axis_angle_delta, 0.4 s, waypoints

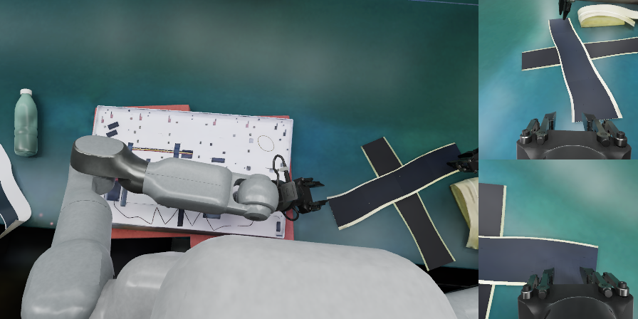R 409 -614 44, 17 14 -98, 59 -80 -1, 43. L 271 -226 69, 21 -70 -68, -95 -30 1, 42. Camera 115 -2 1073, 22 2 -97, 9 -100 0

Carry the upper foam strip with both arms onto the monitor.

right position: 0.9 -4.1 -0.3; rotation: -0.10 0.08 -0.99 8.8; gripper: 4.4
left position: -1.1 -2.5 -2.9; rotation: 0.38 -0.60 0.71 0.1; gripper: 4.3
